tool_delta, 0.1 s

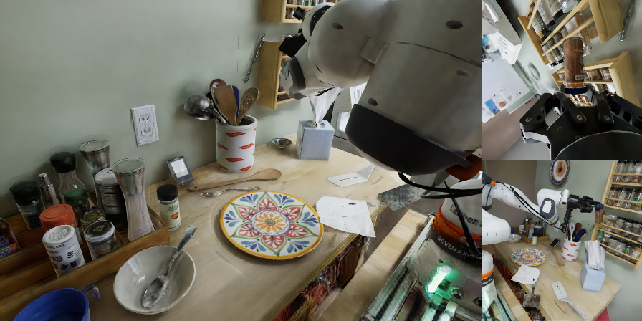R 227 -10 925, 17 -1 99, -87 -46 14, 50. Camera 467, 2 46 89, 100 -3 0

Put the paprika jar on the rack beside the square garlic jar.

R508516509491487511461
